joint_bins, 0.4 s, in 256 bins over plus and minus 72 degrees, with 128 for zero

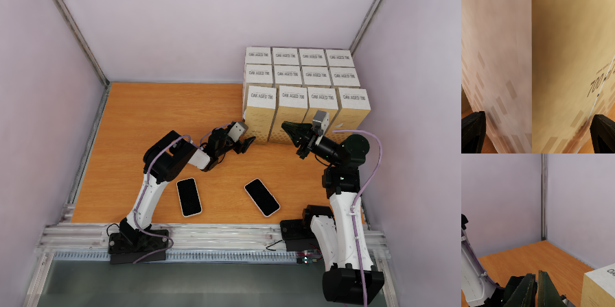R joints -9 34 33 13 -62 11, 219 -191 359, 60 80 9, 80 -60 -1, 3. L joints -43 133 65 56 11 1, 400 -119 62, 56 -80 -22, -82 -58 1, 70. Camera -183 14 945, 48 -5 -87, -8 -100 2

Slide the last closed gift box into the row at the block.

128 128 128 128 128 128 7 128 128 128 129 128 128 192
